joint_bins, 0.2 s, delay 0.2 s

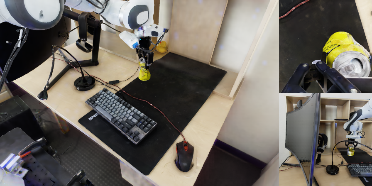R joints 2 46 -5 -75 3 122 24, 746 -21 133, 0 -1 -100, 46 89 -1, 71. Camera 86 -467 633, 61 44 -66, 58 -82 -1

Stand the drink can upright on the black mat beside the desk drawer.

128 128 128 128 128 128 128 205
